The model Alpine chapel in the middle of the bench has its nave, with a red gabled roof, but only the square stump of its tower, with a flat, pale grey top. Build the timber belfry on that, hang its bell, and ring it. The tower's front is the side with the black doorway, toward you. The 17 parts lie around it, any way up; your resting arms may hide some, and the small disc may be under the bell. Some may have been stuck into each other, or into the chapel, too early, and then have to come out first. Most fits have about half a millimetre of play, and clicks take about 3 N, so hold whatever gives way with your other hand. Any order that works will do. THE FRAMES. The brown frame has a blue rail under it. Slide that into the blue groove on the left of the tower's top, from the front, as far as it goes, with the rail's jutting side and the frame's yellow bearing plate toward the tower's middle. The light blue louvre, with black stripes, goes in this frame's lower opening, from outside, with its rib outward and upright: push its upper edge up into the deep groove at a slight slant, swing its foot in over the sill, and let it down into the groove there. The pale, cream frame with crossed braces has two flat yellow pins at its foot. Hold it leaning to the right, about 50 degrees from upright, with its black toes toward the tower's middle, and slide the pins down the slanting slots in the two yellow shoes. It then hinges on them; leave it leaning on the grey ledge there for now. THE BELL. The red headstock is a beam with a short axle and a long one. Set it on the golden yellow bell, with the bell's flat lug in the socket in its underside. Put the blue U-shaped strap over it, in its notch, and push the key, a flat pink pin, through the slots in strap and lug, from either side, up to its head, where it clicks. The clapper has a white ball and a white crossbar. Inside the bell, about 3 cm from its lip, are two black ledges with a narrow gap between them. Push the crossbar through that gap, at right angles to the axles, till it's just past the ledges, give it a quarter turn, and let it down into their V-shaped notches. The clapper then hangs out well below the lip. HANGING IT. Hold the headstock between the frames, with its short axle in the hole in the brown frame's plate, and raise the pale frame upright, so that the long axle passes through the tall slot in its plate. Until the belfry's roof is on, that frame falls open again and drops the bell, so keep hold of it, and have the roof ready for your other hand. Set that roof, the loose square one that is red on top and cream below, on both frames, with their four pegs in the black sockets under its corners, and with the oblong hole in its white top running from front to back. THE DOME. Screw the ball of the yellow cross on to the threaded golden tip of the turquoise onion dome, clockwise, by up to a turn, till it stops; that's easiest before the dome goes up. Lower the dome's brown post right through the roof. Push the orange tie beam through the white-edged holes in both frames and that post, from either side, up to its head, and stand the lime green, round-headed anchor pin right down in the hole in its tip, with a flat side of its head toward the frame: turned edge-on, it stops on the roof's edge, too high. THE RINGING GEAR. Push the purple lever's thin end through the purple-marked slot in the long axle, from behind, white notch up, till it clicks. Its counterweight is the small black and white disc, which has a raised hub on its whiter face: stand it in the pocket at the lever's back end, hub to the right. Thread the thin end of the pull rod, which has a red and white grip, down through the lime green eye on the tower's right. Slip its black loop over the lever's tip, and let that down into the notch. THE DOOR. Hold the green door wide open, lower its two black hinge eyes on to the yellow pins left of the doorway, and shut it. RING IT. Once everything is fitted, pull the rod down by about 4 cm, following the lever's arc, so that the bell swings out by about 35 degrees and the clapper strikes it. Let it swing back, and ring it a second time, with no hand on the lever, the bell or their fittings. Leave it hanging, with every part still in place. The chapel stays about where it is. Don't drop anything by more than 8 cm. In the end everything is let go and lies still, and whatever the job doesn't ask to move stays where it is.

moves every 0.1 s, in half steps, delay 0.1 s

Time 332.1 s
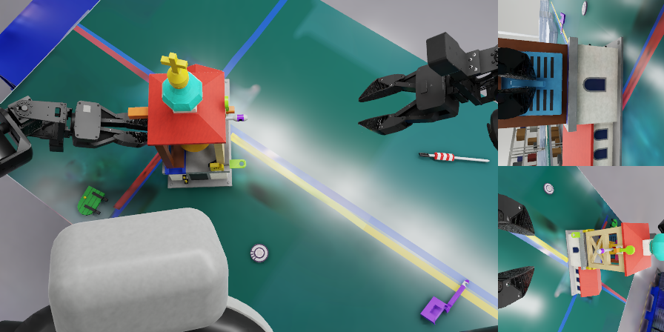C572 R548705340429570506509500600043e598651251 L450739344592539503497500600008e355661288

L502492502
hold
hold
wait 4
L500500500499500496493
L502500500500500492493
